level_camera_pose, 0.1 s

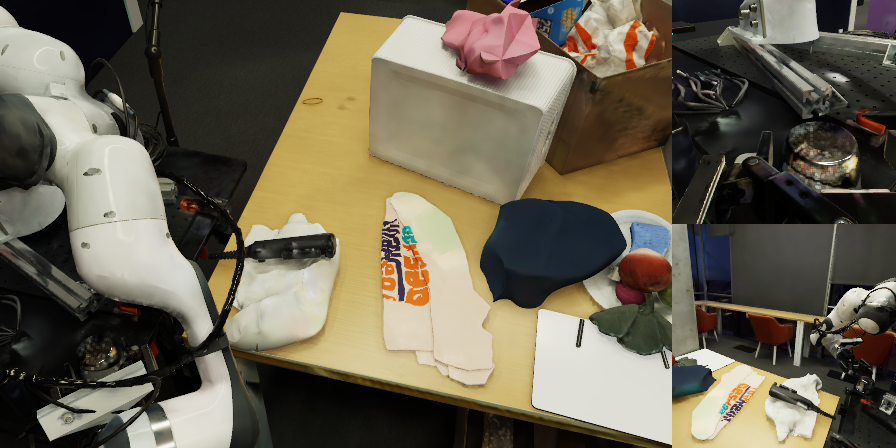R -372 784 455, -53 17 83, 85 0 53, 83. Camera 866, 0 73 68, 100 0 0
R407696364447517583585500553083

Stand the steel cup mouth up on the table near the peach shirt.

R406699365447514584585500553089
